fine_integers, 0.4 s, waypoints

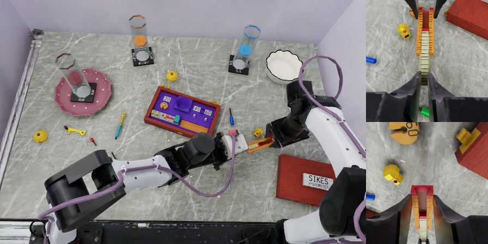R 297 -306 72, 7 -12 -99, -95 -33 -2, 28. L 254 -181 84, 31 -90 -31, -95 -32 -2, 10. Camera 11 12 851, 40 -4 -92, 1 -100 5
29651,-30568,7198,25000,-17873,1973,2764,25360,-18113,8447,17118,-12437,12592,1010

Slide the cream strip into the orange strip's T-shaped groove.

29522,-30570,7184,24960,-17874,1887,1320,25791,-19282,8169,17150,-12556,12624,0
